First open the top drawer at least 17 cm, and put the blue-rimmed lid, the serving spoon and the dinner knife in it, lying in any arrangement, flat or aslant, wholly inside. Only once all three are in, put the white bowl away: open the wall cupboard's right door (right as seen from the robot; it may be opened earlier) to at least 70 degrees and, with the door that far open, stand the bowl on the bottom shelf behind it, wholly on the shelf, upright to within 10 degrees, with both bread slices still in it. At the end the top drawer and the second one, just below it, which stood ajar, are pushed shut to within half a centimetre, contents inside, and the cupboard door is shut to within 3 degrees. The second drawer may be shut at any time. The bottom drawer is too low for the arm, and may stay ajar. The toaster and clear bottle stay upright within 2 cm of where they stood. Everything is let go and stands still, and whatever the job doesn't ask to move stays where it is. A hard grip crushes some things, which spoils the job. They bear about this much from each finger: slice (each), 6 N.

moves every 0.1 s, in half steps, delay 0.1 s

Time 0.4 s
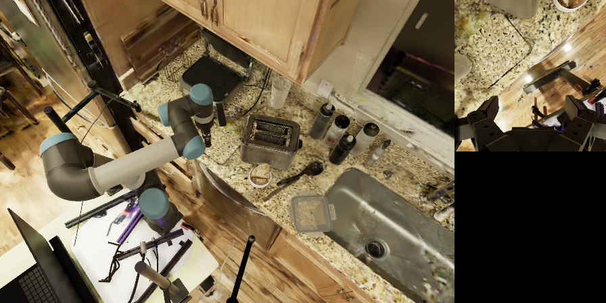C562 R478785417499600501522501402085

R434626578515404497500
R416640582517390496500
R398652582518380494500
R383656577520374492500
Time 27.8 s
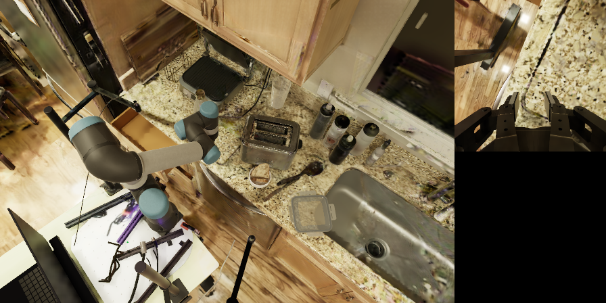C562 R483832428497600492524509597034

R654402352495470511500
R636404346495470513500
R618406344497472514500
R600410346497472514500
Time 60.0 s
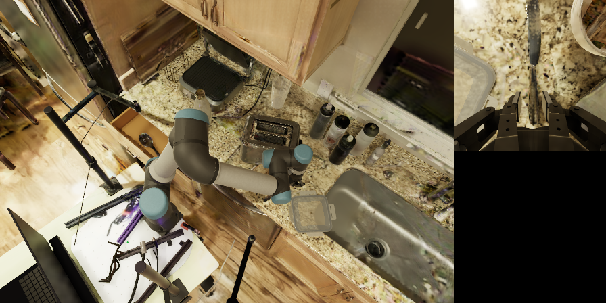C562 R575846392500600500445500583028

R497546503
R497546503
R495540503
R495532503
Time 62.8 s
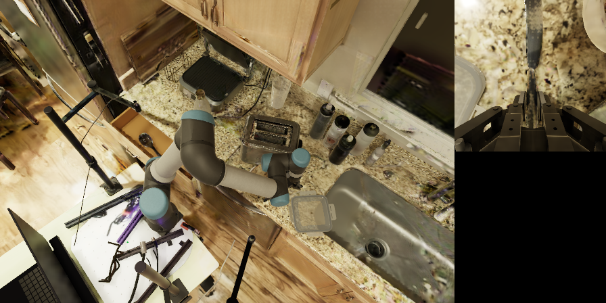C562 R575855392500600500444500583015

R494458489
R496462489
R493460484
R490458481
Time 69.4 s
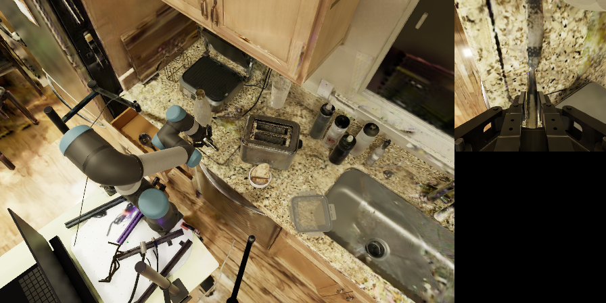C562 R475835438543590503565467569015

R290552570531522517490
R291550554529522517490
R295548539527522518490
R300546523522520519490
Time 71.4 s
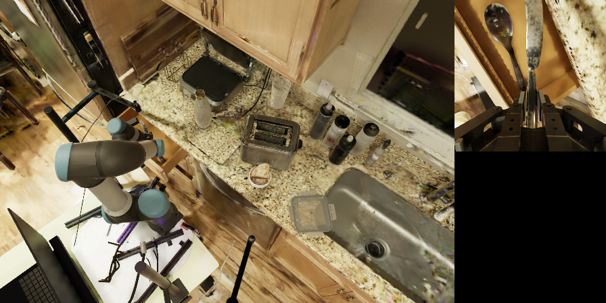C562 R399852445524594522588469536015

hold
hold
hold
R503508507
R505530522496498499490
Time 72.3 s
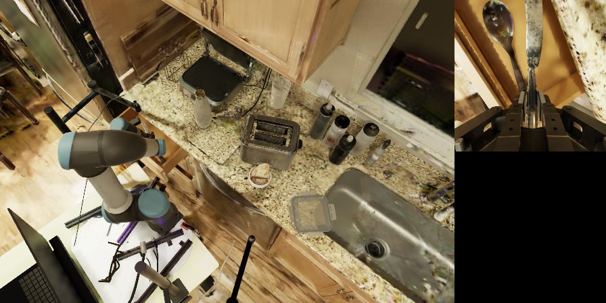C562 R400859449524595520587470538015

R544706569483490502490
R546712553483490502490
R541696536487490501490
R535656520489492502490
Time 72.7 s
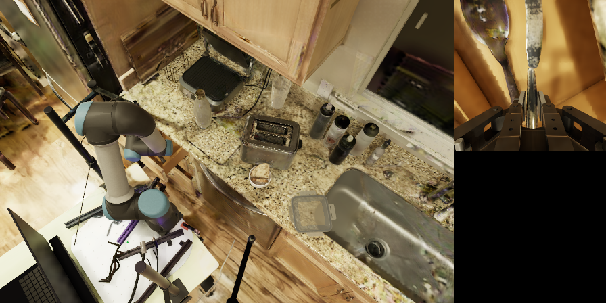C562 R405882457522597514586474544015

R524606511494496501490
R515562505
R509532504
R505514503
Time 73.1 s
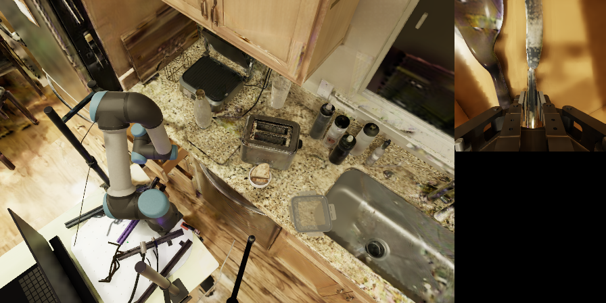C562 R408897459521597511585476547015

R503504503
R503500503
R502500502
hold
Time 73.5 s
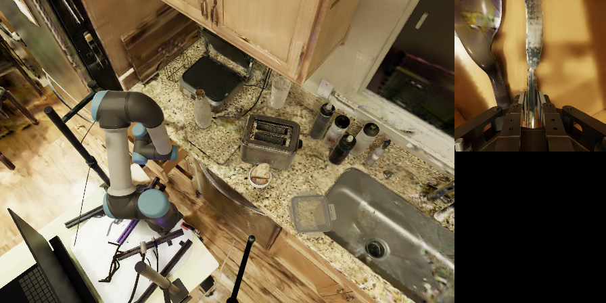C562 R408898459521597511585476547015

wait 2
R500498500500500500514
R500498500500500500510
R500498500500500500510
R500500500500500500510
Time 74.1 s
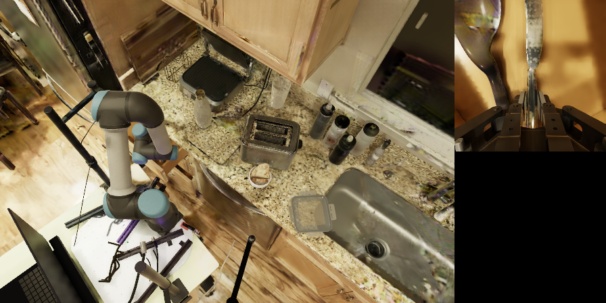C562 R408898459522597511585476547016

R500500500500500500508
hold
hold
hold
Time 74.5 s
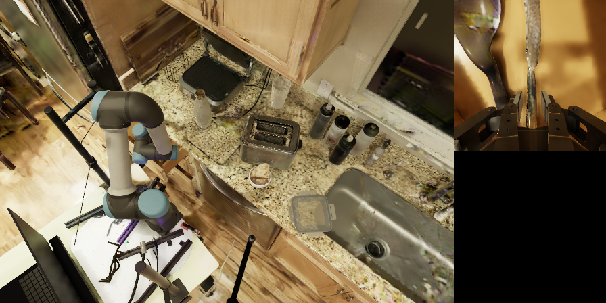C562 R408898459522597511585476547025

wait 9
R498486500
R492454500502502498500
R482408496506504499500
R470358485511506498500
R462318469515508499500
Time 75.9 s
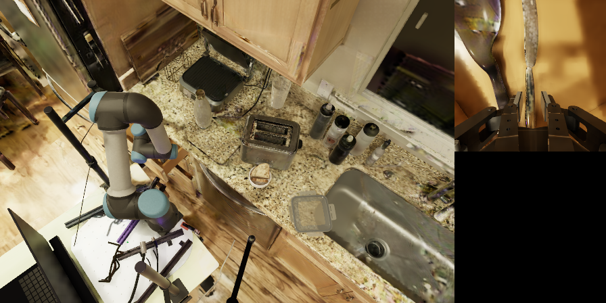C562 R408894459522597512585475546025

R456294449517508498500
R456290431517510498500
R459306417516508500500
R466336415515508499500
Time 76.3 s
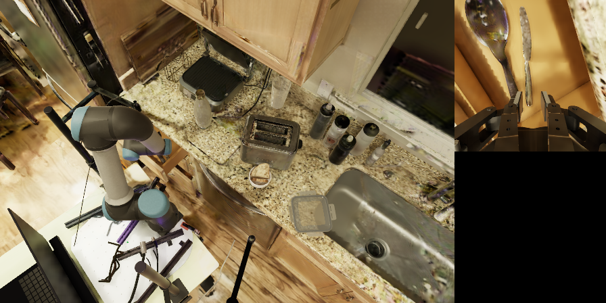C562 R403870455523596517587472541025

R475378427512506501500
R483422447508504500500
R491456465
R494480480
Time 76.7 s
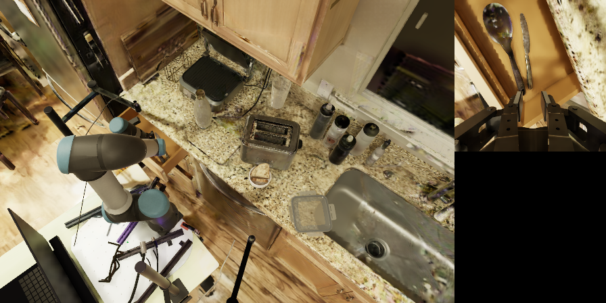C562 R400854447524595522588469537025

R496492489
R497498493
R497500495
R499500496
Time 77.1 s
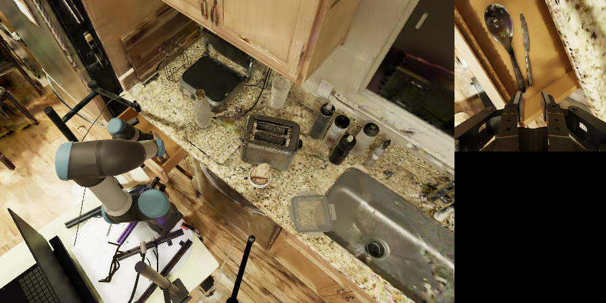C562 R399852445524594522588469537025

hold
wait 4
R505500503
R523496509500506500500
R549492517500512500500
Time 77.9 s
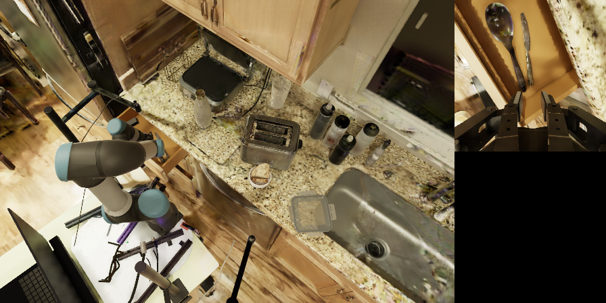C562 R399852445524594522588469537025

R585486525502518498500
R624478533502526498500
R660470535505534497500
R696464531505540495500
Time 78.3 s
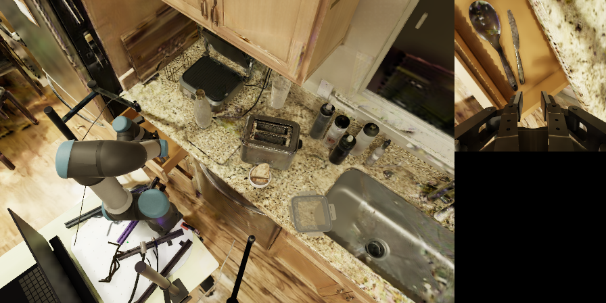C562 R408851447526594521590469531025

R729458520505546495500
R758452502506552493500
R706462494503540495500
R721458475504544493500
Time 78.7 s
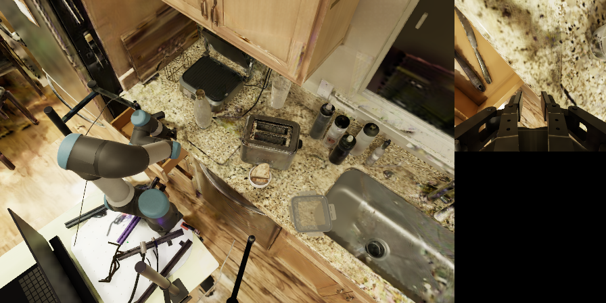C562 R433846450531593517593466513025

R732456451504548493500
R759450422502554490500
R708458431502544492500
R718456405500548490500
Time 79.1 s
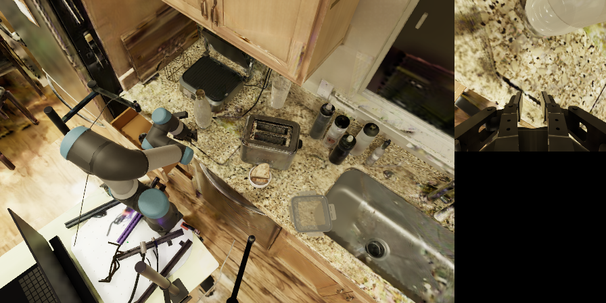C562 R460842445537592512593463495025

R719452378500550490500
R674462397500540492500
R682458370500544492500
R682456346498546491500
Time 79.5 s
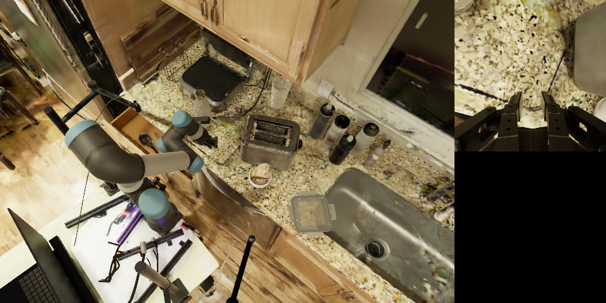C562 R485837433542591504589460477025

R684450317496552489500
R644460349498542491500
R632458337496542491500
R617460331495540493500
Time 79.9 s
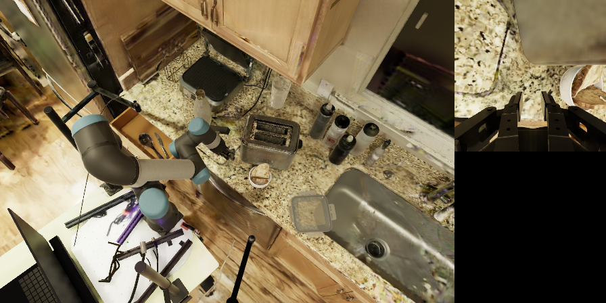C562 R505832414545589494582457462025

R609460321495542493500
R597460321493540492500
R580464333495536495500
R560470360495530495500
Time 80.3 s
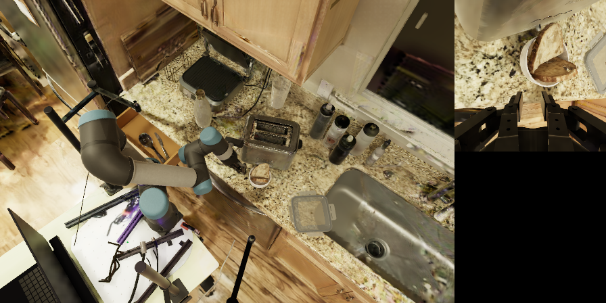C562 R518828394546588485573454450025

R542476395497522495500
R527482432498514498500
R517488461498508498500
R511492480
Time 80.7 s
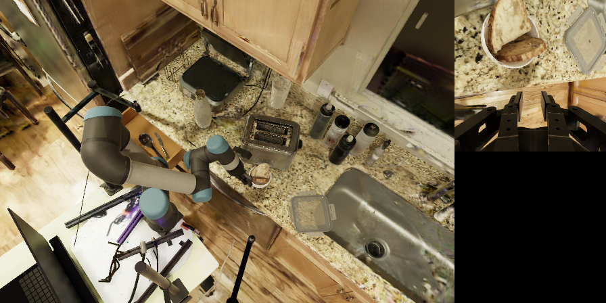C562 R524825380545587479567452443025

R506494489
R505494495
R505496497
R505496497
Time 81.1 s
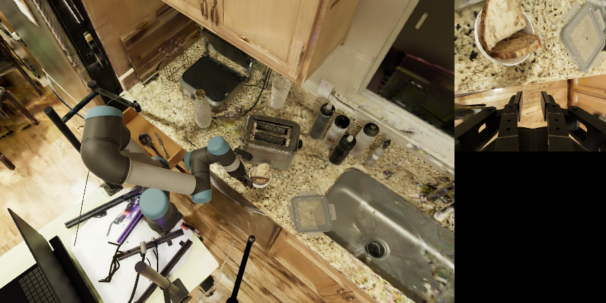C562 R524825378545587478566451443025

R504496499
hold
hold
hold
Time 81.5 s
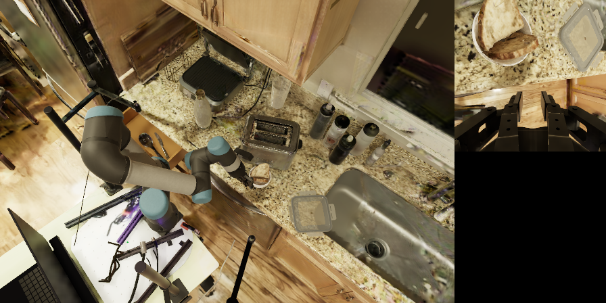C562 R525824378545586478566451443025

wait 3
R504502499
R517502496497494503500
R539502488494486509500
R566504480489476514500
R593506467485466519500
R618510456483458523500
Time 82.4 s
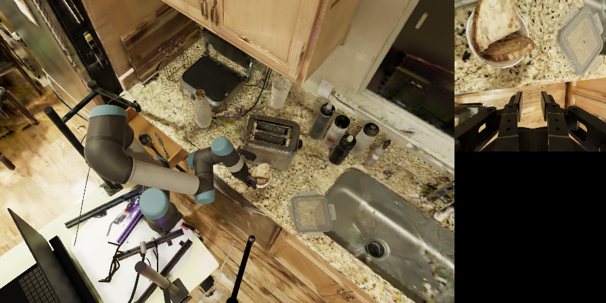C562 R529824377544587478570451447025

R635516444480452526500
R648524434479446528500
R654532423479444528500
R654540415481442529500
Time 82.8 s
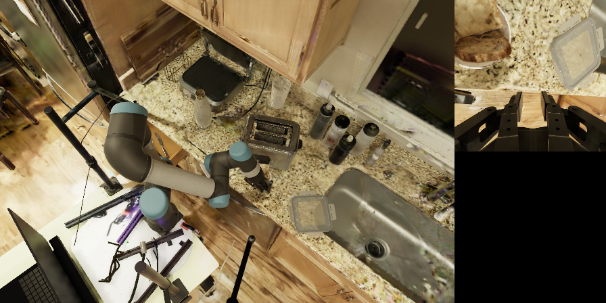C562 R544825371539589479583455466025

R647544412484444527500
R634548411487446524500
R617546415489452520500
R596542427490460516500
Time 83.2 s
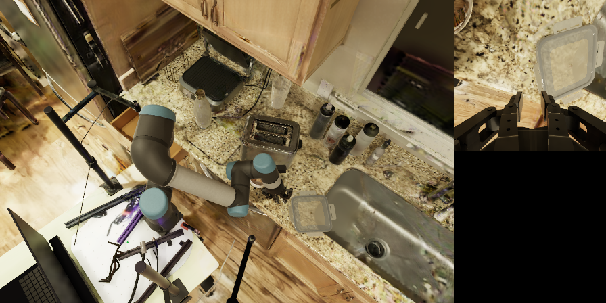C562 R562830361534592481592463489025

R570534444493470513500
R543524462496482509500
R525516479499490506500
R511510488499494504500
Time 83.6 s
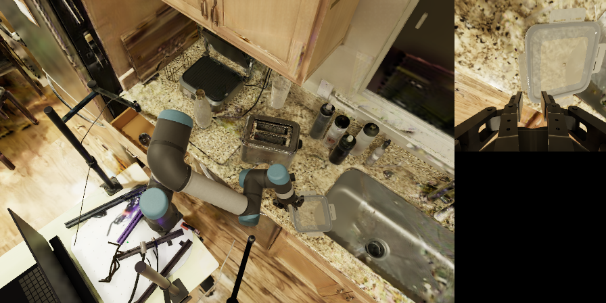C562 R572833353532593482595468503025

R505508495
R500506498
R500506500
R500504500
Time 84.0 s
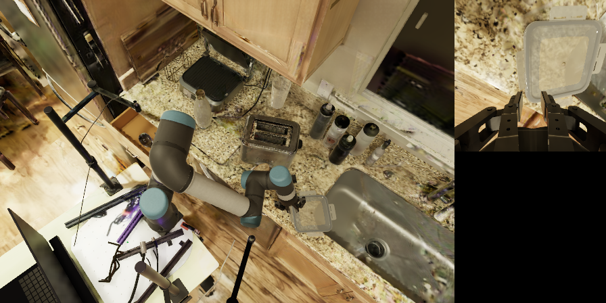C562 R573834352531593482595469505025

hold
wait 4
R497510503502500498500
R496522507503500495500
R494534511506498493500
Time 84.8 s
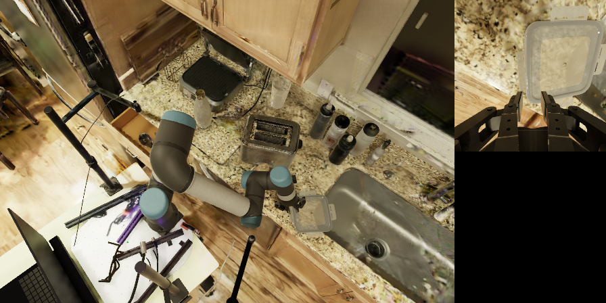C562 R573835352531593483595469505025

R493542513506498493500
R491546512506496491500
R491548514506496491500
R491542512506496493500
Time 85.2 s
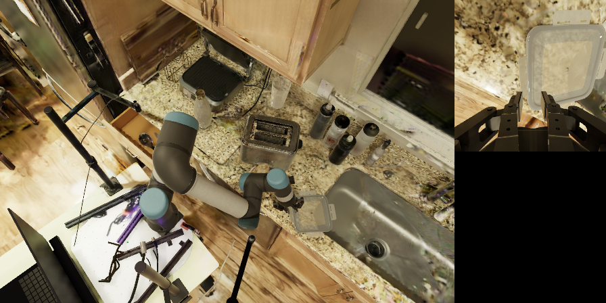C562 R573839354534593485594466505025

R494544509505496495500
R496544507505498495500
R499536504
R503538503
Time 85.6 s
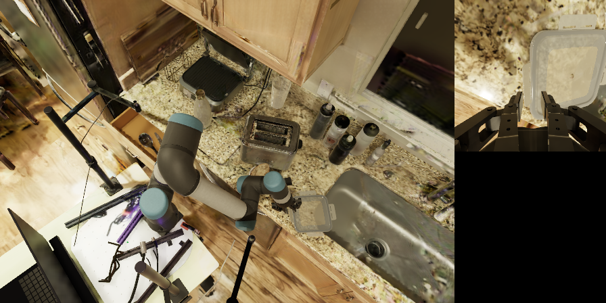C562 R572844355537592488593464506025

R506540499
R506534499
R507532497
R507528497
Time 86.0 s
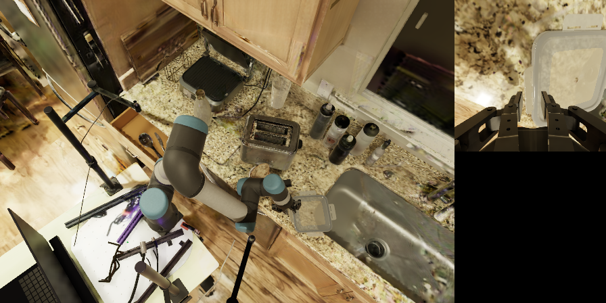C562 R573848355538592489593463506025

R507524497
R509522498
R507516497
R504510499
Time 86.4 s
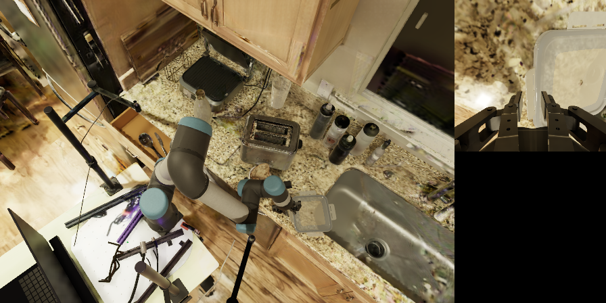C562 R574851355537592489593463506025

R502504498500500500475
R502502500500500500475
R502500500500500500475
hold
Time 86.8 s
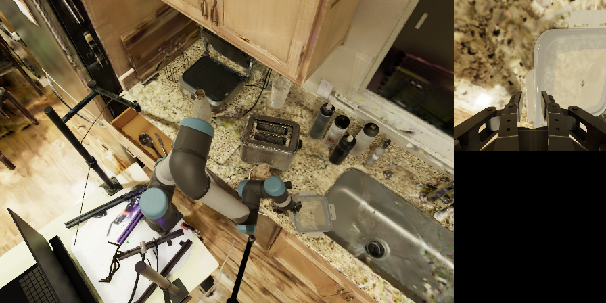C562 R574852355537592489593463506020

R500498500500500500484
R498498502500500500493
R496498501500500502495
R495496503
